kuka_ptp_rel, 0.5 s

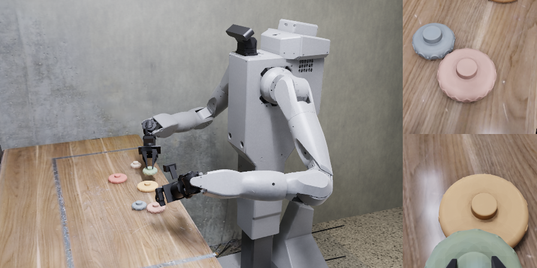R joints -11 -42 24 110 -15 -34 52, 516 -104 73, 24 77 -59, 95 -30 0, 21. L joints 13 51 -14 -98 19 20 71, 552 255 109, 17 -80 -57, -98 -20 0, 89. Torso joints -275. Base. Camera 1016 1689 903, -36 -87 -34, -92 39 0

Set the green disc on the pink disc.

R: PTP_REL {A1 -9.89, A2 5.78, A3 8.44, A4 -5.07, A5 3.35, A6 -0.24, A7 4.60}
R: GRIP(15.7)
